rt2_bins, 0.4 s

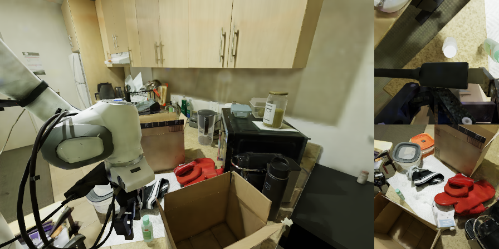R 279 -146 196, -8 -9 -99, 72 69 -12, 53. Camera 187 -458 611, 65 67 -36, 72 -70 0

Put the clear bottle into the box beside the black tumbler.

0 123 126 92 128 128 128 103
